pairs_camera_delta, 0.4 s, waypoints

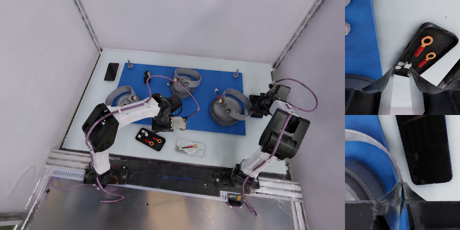R 429 -30 1007, -1 -14 99, 88 47 8, 5. L -78 68 948, 3 46 89, -5 89 -46, 24. Camera 937, -1 -47 -88

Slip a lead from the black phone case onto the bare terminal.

R: position x=+0 y=+0 z=+0 grip=-5 | L: position x=-6 y=+27 z=+0 rotation rx=+0.1 ry=+9.0 rz=+19.4 grip=-1
